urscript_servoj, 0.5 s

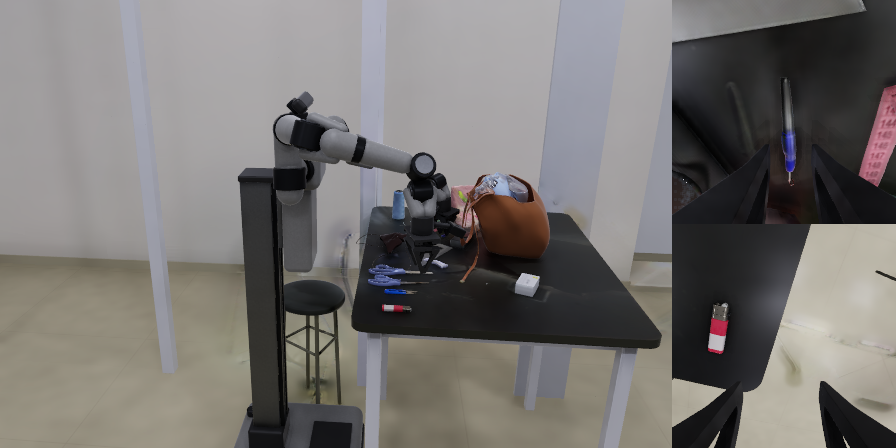R joints -94 68 -90 -85 72 71 -28, 396 -402 179, 1 1 -100, 26 -97 -1, 48. L joints -32 58 -34 -105 -40 -16 -80, 519 267 22, 9 10 -99, -73 68 1, 26. Torso joints 702. Base. Camera 303 -1802 796, -8 94 -34, 100 9 0
servoj([-1.6437, 1.1796, -1.5650, -1.4838, 1.2533, 1.2435, -0.4909]) # right
rq_move(118) # right
servoj([-0.5529, 1.0107, -0.5971, -1.8265, -0.6910, -0.2816, -1.4037]) # left
rq_move(181) # left
set_torso([0.702])
set_base([0.000, 0.000, 0.0000])

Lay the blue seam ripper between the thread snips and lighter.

rq_move(113) # right
servoj([-0.5625, 1.0072, -0.6209, -1.8088, -0.6989, -0.2795, -1.3800]) # left
rq_move(182) # left
set_base([0.000, 0.000, 0.0006])
